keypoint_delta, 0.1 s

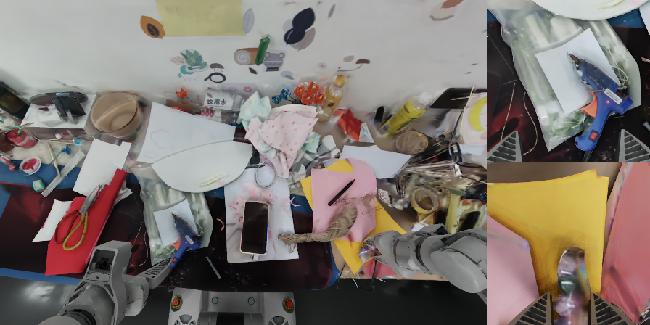R 387 732 31, 5 100 8, 49 5 -87, 33. L -220 608 -2, 2 94 35, 99 2 -11, 88. Camera 743, 1 92 39, 100 -1 0

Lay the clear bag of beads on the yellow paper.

R500500500496500507504500493 L500500500505500499496500500
